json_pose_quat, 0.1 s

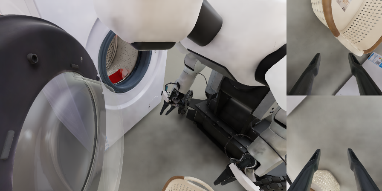R -27 -210 177, 45 -10 -89, -89 2 -45, 41. L -15 183 180, 51 -10 -85, 83 -20 52, 41. Camera 320 233 738, -34 -71 -62, -90 44 0
{"right": {"position": [-0.027, -0.210, 0.177], "rotation": [0.129, -0.673, 0.701, -0.197], "gripper": 0.041}, "left": {"position": [-0.015, 0.183, 0.180], "rotation": [0.209, 0.753, 0.599, 0.176], "gripper": 0.041}}

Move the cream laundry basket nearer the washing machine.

{"left": {"position": [-0.014, 0.170, 0.189], "rotation": [0.237, 0.820, 0.494, 0.164]}}
